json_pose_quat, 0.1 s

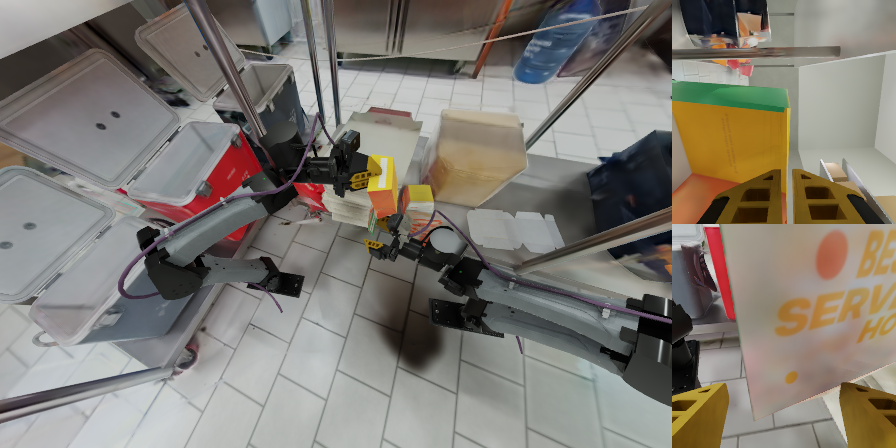R 157 -6 220, 36 93 -11, 93 -36 1, 60. L 193 6 422, 1 -100 4, -1 4 100, 2. Camera -84 9 716, 45 17 -88, 18 -98 -10
{"right": {"position": [0.157, -0.006, 0.220], "rotation": [0.375, -0.612, -0.422, -0.554], "gripper": 0.060}, "left": {"position": [0.193, 0.006, 0.422], "rotation": [0.722, 0.692, 0.003, 0.007], "gripper": 0.002}}

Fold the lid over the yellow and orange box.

{"right": {"position": [0.164, 0.029, 0.248], "rotation": [0.324, -0.625, -0.343, -0.622], "gripper": 0.055}, "left": {"position": [0.196, 0.009, 0.422], "rotation": [0.709, 0.703, 0.043, 0.036], "gripper": 0.000}}
